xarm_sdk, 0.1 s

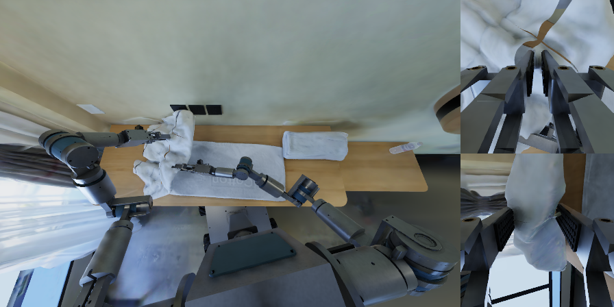R 441 265 169, 35 88 -31, -12 -29 -95, 46. L 579 273 261, 34 -37 -86, 0 -92 40, 9. Camera 246 20 874, 28 -6 -96, -21 -98 0
right.set_servo_cartesian([440.6, 264.9, 169.3, -107.9, 0.1, -21.7])
right.set_gripper_position(416)
left.set_servo_cartesian([579.5, 272.6, 260.8, 155.3, -18.2, 8.4])
left.set_gripper_position(80)

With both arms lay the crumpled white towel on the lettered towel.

right.set_servo_cartesian([439.7, 264.0, 174.9, -108.1, 0.6, -21.7])
right.set_gripper_position(0)
left.set_servo_cartesian([578.6, 272.6, 265.6, 155.0, -17.6, 9.0])
left.set_gripper_position(0)
